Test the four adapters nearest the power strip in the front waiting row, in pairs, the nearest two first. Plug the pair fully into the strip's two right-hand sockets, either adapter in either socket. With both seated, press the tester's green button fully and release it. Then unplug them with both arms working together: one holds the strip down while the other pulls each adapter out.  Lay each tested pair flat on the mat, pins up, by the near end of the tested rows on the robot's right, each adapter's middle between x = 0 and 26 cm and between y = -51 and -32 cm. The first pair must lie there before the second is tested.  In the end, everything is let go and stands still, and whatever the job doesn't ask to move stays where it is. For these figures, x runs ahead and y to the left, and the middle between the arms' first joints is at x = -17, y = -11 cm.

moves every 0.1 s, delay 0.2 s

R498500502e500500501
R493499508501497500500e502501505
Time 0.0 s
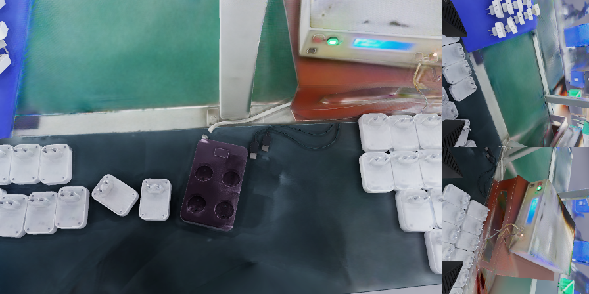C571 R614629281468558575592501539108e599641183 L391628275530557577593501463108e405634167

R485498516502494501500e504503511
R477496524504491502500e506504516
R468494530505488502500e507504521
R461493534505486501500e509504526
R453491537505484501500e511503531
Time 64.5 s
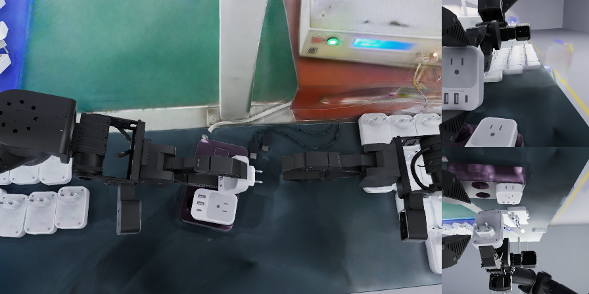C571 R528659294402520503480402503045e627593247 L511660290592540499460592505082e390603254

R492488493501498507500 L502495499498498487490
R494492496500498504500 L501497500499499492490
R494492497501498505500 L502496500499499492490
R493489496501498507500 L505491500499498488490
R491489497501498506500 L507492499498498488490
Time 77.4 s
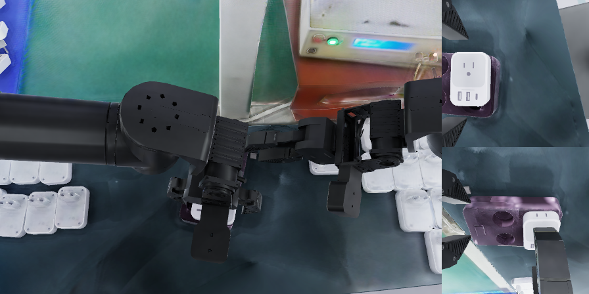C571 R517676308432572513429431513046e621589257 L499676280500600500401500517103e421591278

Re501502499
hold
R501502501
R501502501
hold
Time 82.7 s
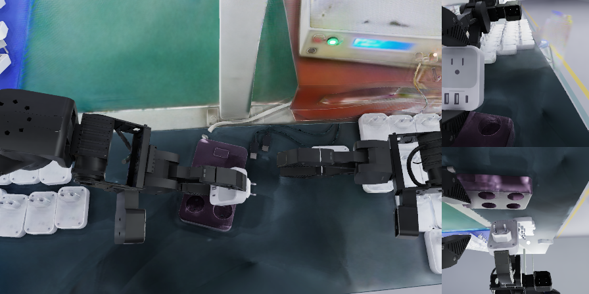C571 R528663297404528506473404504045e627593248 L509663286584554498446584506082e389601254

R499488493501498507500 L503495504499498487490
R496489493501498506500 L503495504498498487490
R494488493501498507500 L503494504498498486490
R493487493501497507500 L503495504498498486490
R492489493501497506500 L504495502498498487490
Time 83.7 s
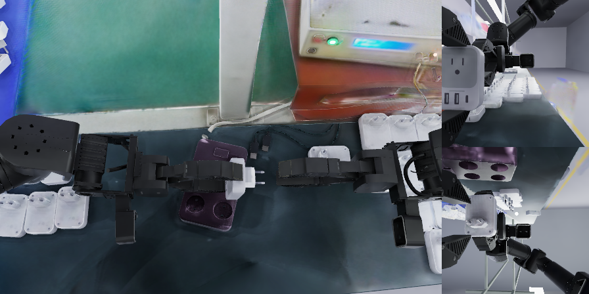C571 R525653290400506499494400501045e626594248 L513657288599511501489599502082e389609250

R493490501501499503500 L506492502500499494490
R492488501 L507492502
R491487501 L508489502
R494489502 L507490501
R495490502 L506490502
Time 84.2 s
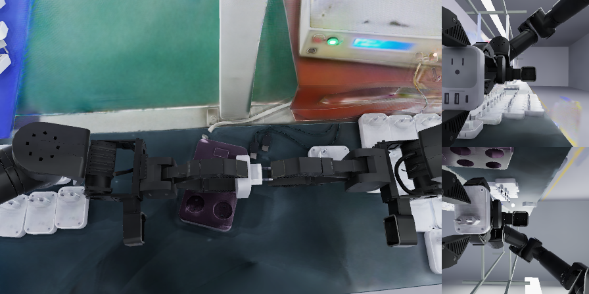C571 R521649289400501496499400500045e625595250 L516653288600501503499600500082e391613251

R493489502 L507489502
R495490502 L506490502
R499494502 L503494502
R500497502 L501497502
R500497501 L500497502
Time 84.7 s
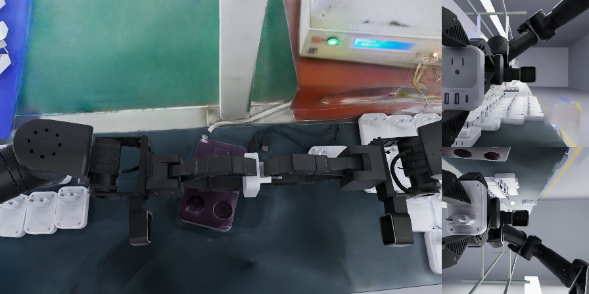C571 R518646289400501496499400500045e625594250 L519650288600500503500600500082e391612251

R500497501 L500497502
R500497501 L500498502
R500498502
hold
hold
hold
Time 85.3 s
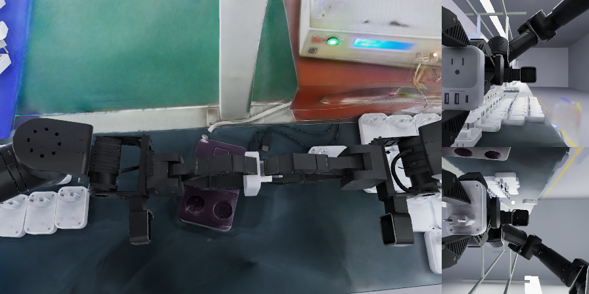C571 R518645289400500497500400500045e626594249 L519649289600500503500600501082e391612252

R500499500500500500460
R500499500500500500460
R500500500500500500464
R500500500499500500483
R500500499499500500487
R500501499500500500487
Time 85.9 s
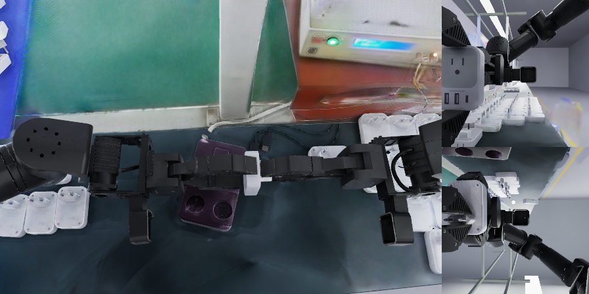C571 R518645289400500497500400500014e626594250 L519649289600500503500600501082e391612252

R500501499500500500487
L500500500500500500521
L500500500500500500521
L499500500500500500519
L499500499500500500510
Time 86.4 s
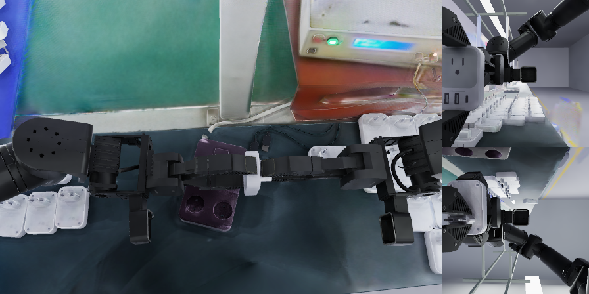C571 R518645289400500497500400500014e626594249 L519649289600500503500600501088e391612252

R506500500 L494500499
R512500500 L489500499
R514503501500500496490 L485501499499500501500
R514506502500500492490 L485502500498499502500
R513506502500500489490 L486503500497497503500
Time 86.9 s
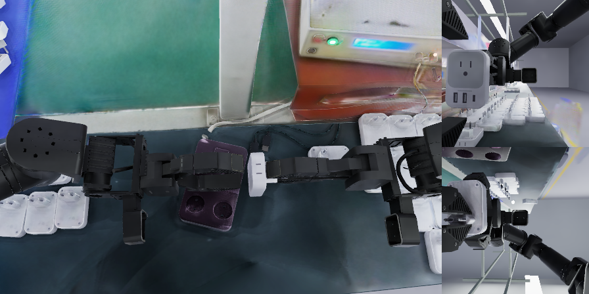C571 R520645289400500497500400500014e626594249 L517649289600500503500600501103e390611251

R513507502500500487490 L486503498496496504500
R511505502500500488490 L486502497495496504500
R511505502501501489490 L487503497495496505460
R511505501501501488490 L487503498496496505460
R511504501500500488490 L487502499496496504460
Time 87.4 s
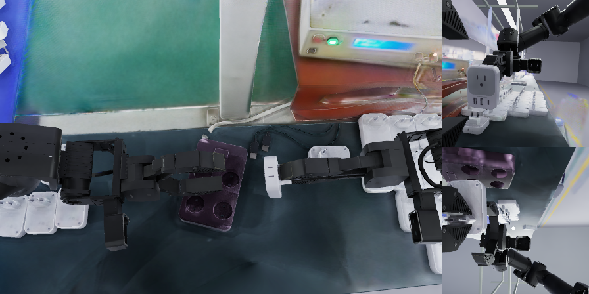C571 R527651289403523497477403500014e629589244 L508650289599507510494600493100e385608245

R511503502500500489490 L486502499496496504460
R511505502501500488490 L486502498496496504475
R511505501501500488490 L487502498496496504485
R510504501500500488490 L487503498495496504495
R511505502500500488490 L486503499495496504500
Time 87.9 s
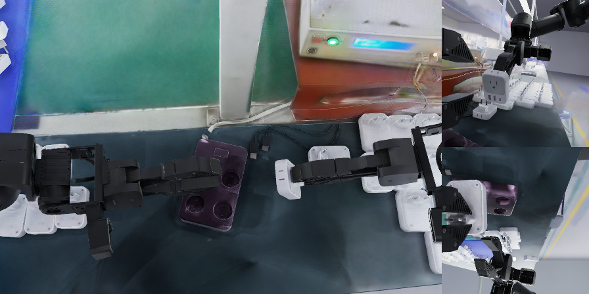C571 R534656289411545497455411499014e631586241 L501652289597515517487598485044e380604238

R510504501500500489490 L486503499496496505500
R510505501500501488490 L487502499496496505500
R510506500500500488490 L487502498496496504500
R510505501501500489490 L487502498496496504500
R510506501500500488490 L487503498496496504500
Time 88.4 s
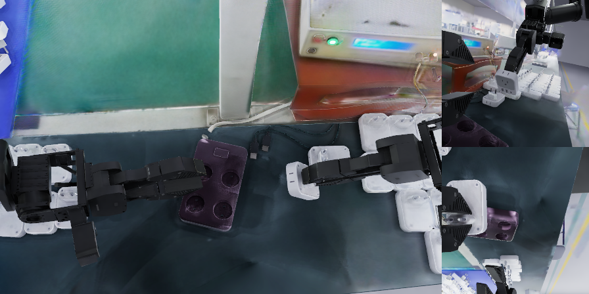C571 R540660290424565498435424499014e632584239 L494653289594524523481595475042e376600231

R511506501500500488490 L487502499496496504500
R510506501500500488490 L486502499495496504500
R509506500500500488490 L486502499495496504500
R509506500500500488490 L486503498496496505500
R508506500500500488490 L487503498496496504500
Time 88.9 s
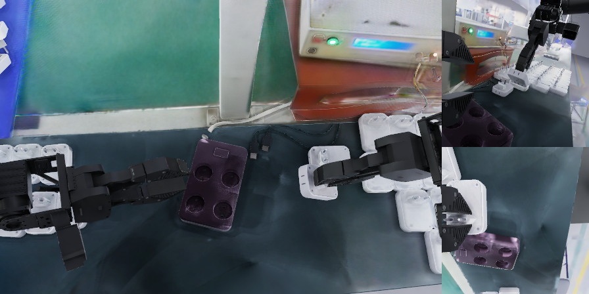C571 R546664290439579499421439499014e632583239 L487654289591532527477592467042e373597225

R508508501501500488490 L487502498496496504500
R508509500500499488490 L487503499496496505500
R507508499500499488490 L487501499496496504500
R506509500500500488490 L487501499496496504500
R505510500500500488490 L487502500496496504500
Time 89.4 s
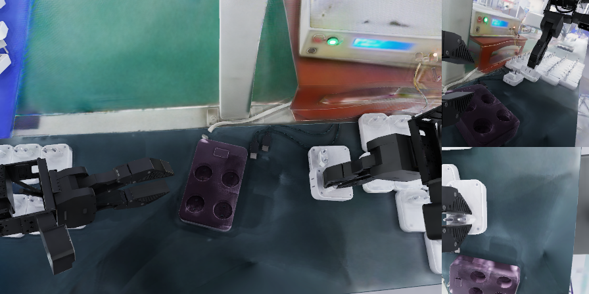C571 R552669291462592500408462499014e631582241 L479656289585543531473586457042e371593218

R504511500500500488490 L487501500496496504500
R503511499500499488490 L487501499496496504500
R502513498499499488490 L487501499496496504500
R500514498499500488490 L487502499496496504500
R499514498499500491490 L486502500496496504500
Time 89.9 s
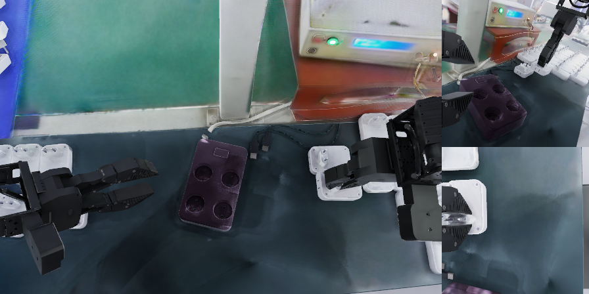C571 R556675291484599501401484499014e629582246 L472657288579551534471580448042e370590213

R498514497499499495490 L486501500496496505500
R500515499500499496490 L486501500496496505500
R500515500500500495490 L487501499496496504500
R500514499500500495490 L487502500496496504500
R500510499 L487501500496496504500
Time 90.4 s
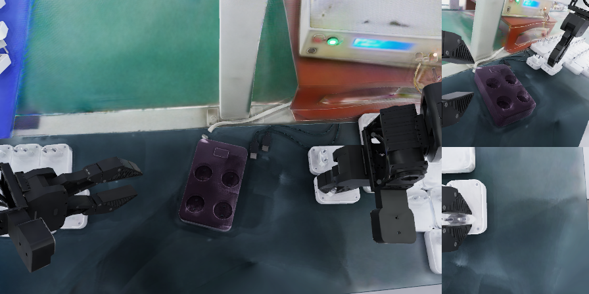C571 R556682291497600501400497499014e625583253 L465658288572560535469573439042e370588208

R500507499 L487501500496496504500
R500505501 L486502499496496504500
R500505501 L487501499496496504500
R500503500500500500533 L487501500496496504500
R500501500500500500533 L487501500496496505500
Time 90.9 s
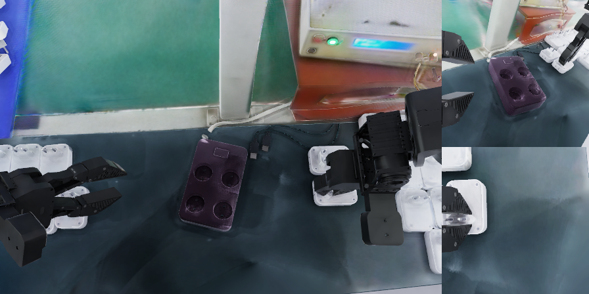C571 R556687291500600502400500499014e623584255 L457660288564568535469565431042e370586204

R500500501500500500529 L486502500496496505500
R500500501500500500513 L488501500497496504500
R500494501 L487501500496496504500
R500489500 L487501499496496504500
R500485501 L486501500496496504500
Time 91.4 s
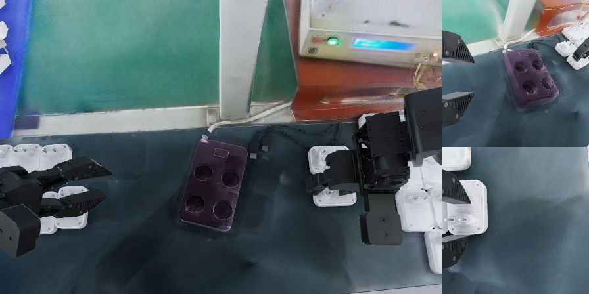C571 R556687291500600501400500499045e623584255 L450661288556576534470557423042e370584201

R500485501 L486502499496496504500
R499486501 L487501500496496504500
R499485501 L487501499496496504500
R500484500 L487501500496496505500
R500484501 L486502500496496505500
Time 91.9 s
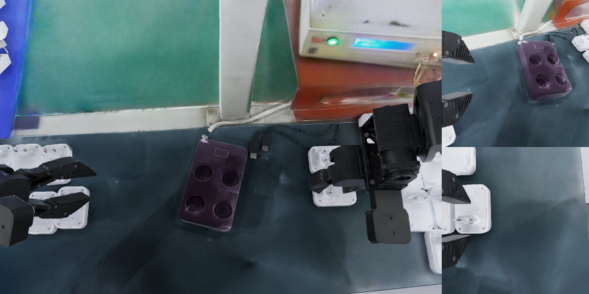C571 R556681291500600501400500499046e624582254 L442662287548582532472548417042e370583199

R499484501 L487501500496496504500
R499485501 L488501499496496504500
R499487501 L488501500496496504500
R500488501 L488502500496496504500
R500492500 L488503500496496505500
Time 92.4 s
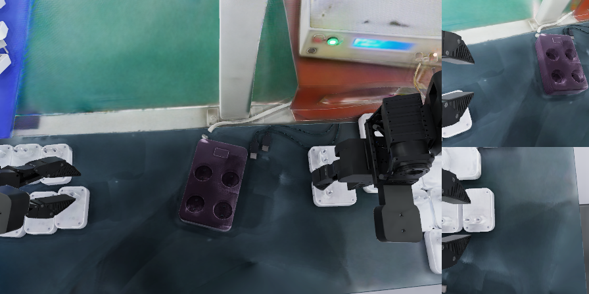C571 R556674291500600501400500499046e625580252 L435663287538588528476539411042e370583199

R500497500 L488504500495496505500
L492503500496497504500
L493504500496496504500
L494506500496495504500
L496505500497497504500
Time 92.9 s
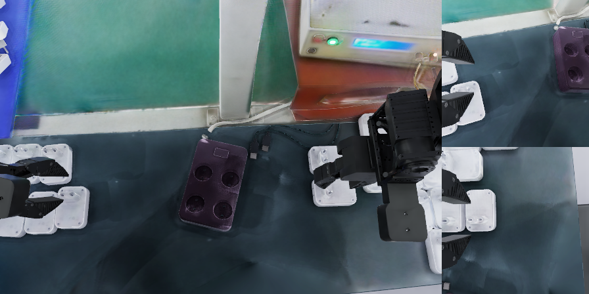C571 R556671291500600502400500499046e626580252 L429665287529593523480530407042e370583201

L497505498496497504500
L498506498495496505500
L499507498495496505500
L500505499496497503500
L500505498496496504500
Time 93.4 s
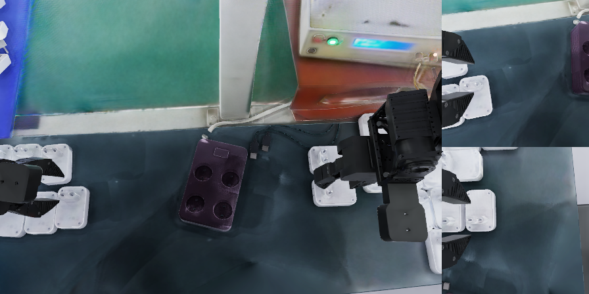C571 R556671291500600501400500499046e626580252 L426668287520596518486521403042e370585206

L499506499495495505500
L502505498494496505500
L501505499495496504500
L501503499497498503500
L500503498496497503500
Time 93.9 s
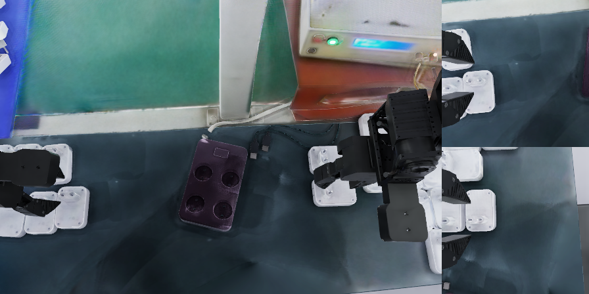C571 R556671291500600501400500499046e626580252 L425671286511599511493511401042e370588214

L501504498495496504500
L501504500496496505500
L501504499496496504500
L501504498496497503500
L500502499498499502500
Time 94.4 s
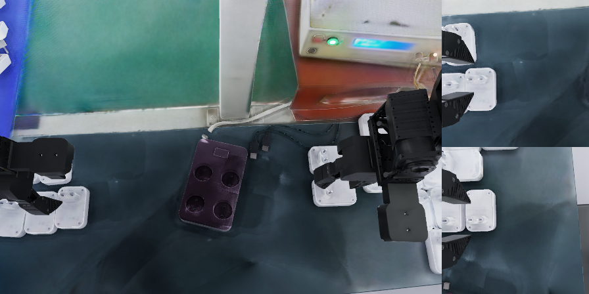C571 R556671291500600501400500499046e626580252 L425672286503600504500504400042e372591221

L500502500
L500502500
L501503499499499500500
L501503499
L500504499
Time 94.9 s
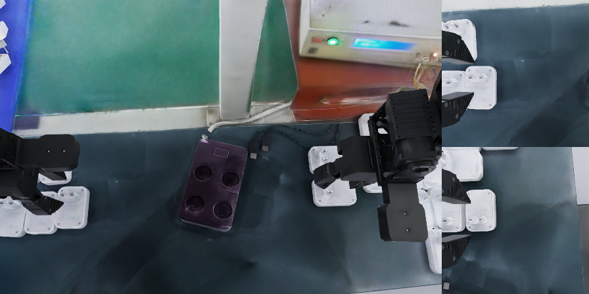C571 R556671291500600501400500499046e626580252 L425673286501600501502501400042e372592225

L500504499
L501504498499500501500
L501504498
L501504498
L500503498
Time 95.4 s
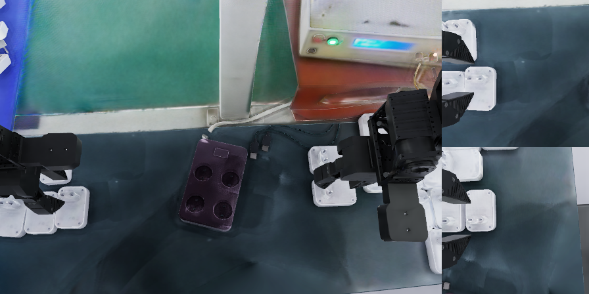C571 R556671291500600501400500499046e626580252 L425674287500600501503501400042e373593226

L500502498
L500502498
L500502498
L500501498
hold
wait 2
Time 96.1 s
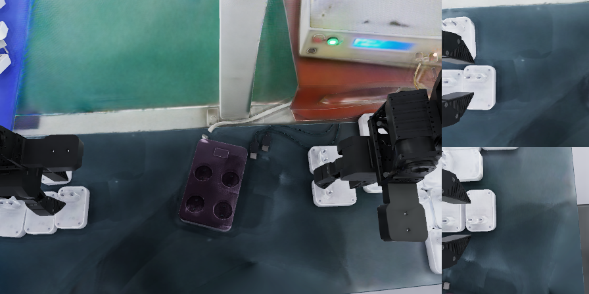C571 R556671291500600501400500499046e626580251 L425675286500600500503500400042e373593226

R496496500501499504500 L500506500500500500491
R493492501502497509500 L499512501500500500491
R493490502504497510500 L499515500499500500493
R494491503504497509540 L500515500
R493491501504497510540 L500515500
R494491502504497510540 L500514499
R493490501504497510530 L500514499
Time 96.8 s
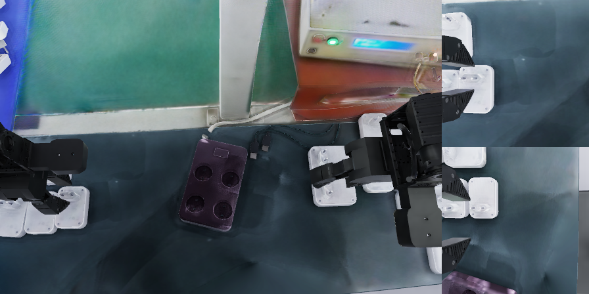C571 R552667290484599505401484493063e629580246 L425681286500600500503500400033e373595227

R491489502504496511518 L501513500
R494491502503497509510 L501510500
R495492502503498509500 L501506500500500500468
R493490502504497511500 L500503500500500500468
R495492502503497509500 L500502500500500500478
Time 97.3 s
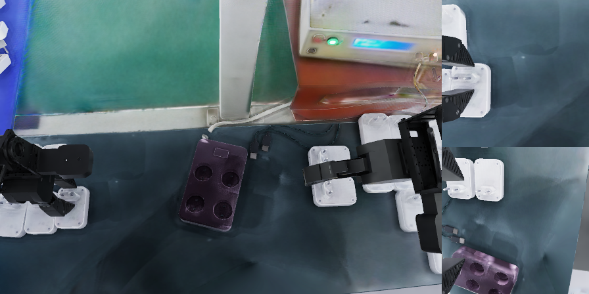C571 R548663290467594508406468486102e632580240 L425686286500600500503500400033e374596228

R495492502503497509500 L500502500500500500487
R493491501504497511500 L500501500500500500487
R496493501503498508500 L500501500500500500487
R496494500503498507500 L500498500
R493492501503497509500 L500494500
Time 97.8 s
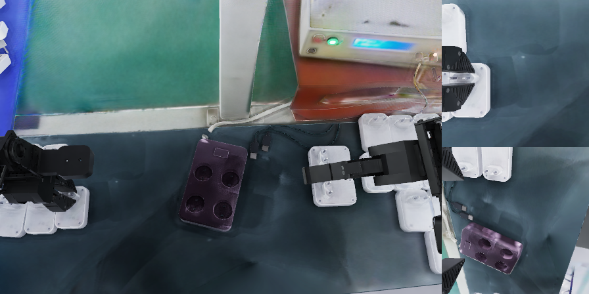C571 R543657290447584511416450478103e634581234 L425687286500600500503500400014e374596228

R493492500503497510500 L500488500
R494492501503497510500 L500484502
R495493501503497509500 L500483504
R495493501503497509500 L500483504
R494492501503497510500 L500483503
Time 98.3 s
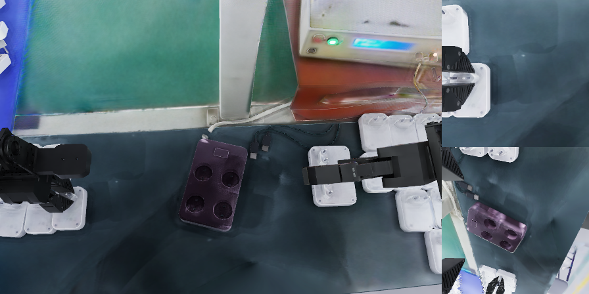C571 R539652290434574511427438471103e635582231 L425684285500600499503499400014e374595227

R494492502503498510500 L501483503
R495494502503498508500 L501485503
R496496500502498506500 L500487503
R498499500501499503500 L500492503
L500495503
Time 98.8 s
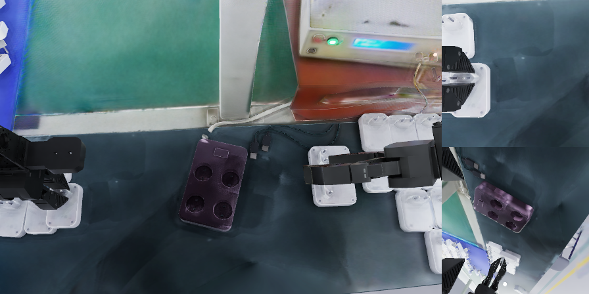C571 R535647290420559510441428463103e636582229 L425676285500600499503499400014e373593226

R501502501 L500497502
L500497502
L500497502
L500497502
L500499502
hold
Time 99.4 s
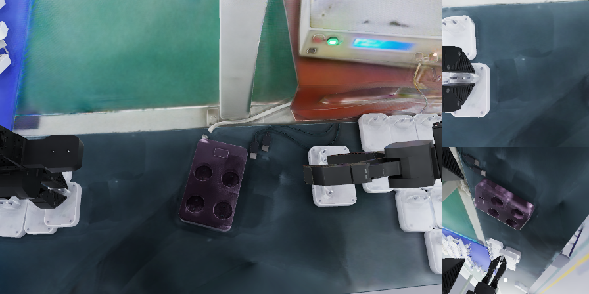C571 R535647290419558510443427462103e636583229 L425675286500600500503500400014e373593226

hold
R494501500500500502500 L501495501498498496490
R488501501501499503500 L502490500496496492490
R485502499501498503500 L501487503497495492490
R485502499501498504500 L503488504497495492490
R485503499501498504500 L505490504496495491490
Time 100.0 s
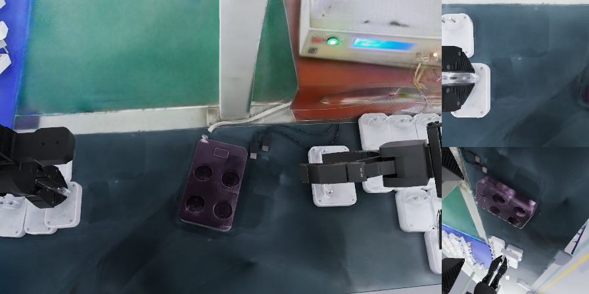C571 R532647291418556511445426462103e635583230 L426672285508600496506495400014e372592225

R485503498501498503500 L506491504496495491490
R485502498501498504500 L508493504496495492490
R485502499501498504500 L509494504496495492490
R485503499500498503500 L511496503496496491490
R484502499501498504500 L511497503496495491490
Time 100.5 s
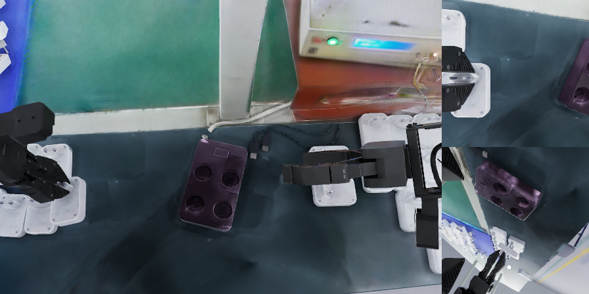C571 R525648291413549510452423458103e634584234 L430668286524597490514486402014e372591224

R485503500501499504500 L511498503496495491490
R485504499501499503500 L511499503495496491490
R484502498501498504500 L512499502495496491490
R485502498501498504500 L512499502495495491490
R486503499500498503500 L511499502496495491490
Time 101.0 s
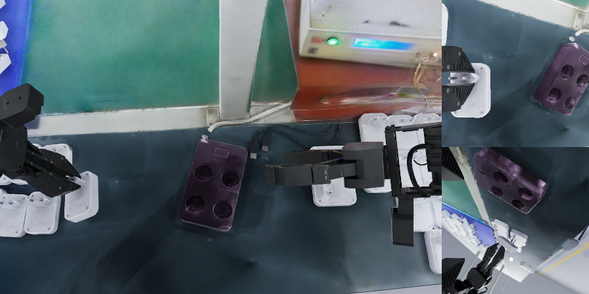C571 R518649292410543509458421456103e632585239 L436666288541590486518477405014e372591225

R486503500500498503500 L511499502496495491490
R485502500501498504500 L511499502495496492490
R485503500501498504500 L511499502495496492490
R485503500501499504500 L512498502495495491490
R486503500501499503500 L511499502495495491490
